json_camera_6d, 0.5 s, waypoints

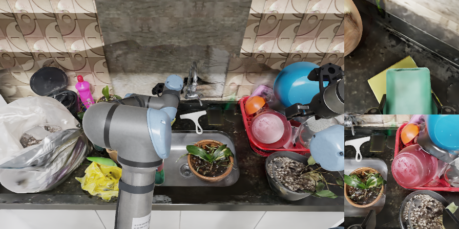R 408 9 750, -2 28 96, 100 -1 2, 88. L -47 5 1257, -18 45 88, 85 -37 37, 57. Camera 957, 0 -70 -72
{"right": {"position": [0.408, 0.009, 0.750], "rotation": [-0.014, -0.960, 0.281, 1.000, -0.009, 0.022], "gripper": 0.088}, "left": {"position": [-0.047, 0.005, 1.257], "rotation": [-0.489, -0.814, 0.313, 0.853, -0.371, 0.367], "gripper": 0.057}}

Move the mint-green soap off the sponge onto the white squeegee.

{"right": {"position": [0.408, 0.009, 0.750], "rotation": [-0.014, -0.960, 0.281, 1.000, -0.009, 0.022], "gripper": 0.088}, "left": {"position": [-0.006, 0.012, 1.245], "rotation": [0.015, -0.881, 0.474, 1.000, 0.016, -0.001], "gripper": 0.017}}
